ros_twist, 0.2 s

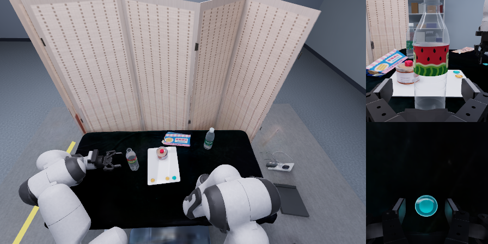R 334 -174 19, 1 0 -100, -99 -14 -1, 50. L 545 362 122, 20 -98 -3, -98 -20 0, 85. Camera -60 -49 1156, 69 1 -72, 5 -100 4

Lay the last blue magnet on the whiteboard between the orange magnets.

right_twist: {linear: {x: 0.002, y: -0.002, z: 0.001}, angular: {x: 0.00, y: 0.00, z: 0.00}}
right_gripper: {position: 0.050}
left_twist: {linear: {x: 0.000, y: 0.000, z: 0.000}, angular: {x: 0.00, y: 0.00, z: 0.00}}
left_gripper: {position: 0.085}
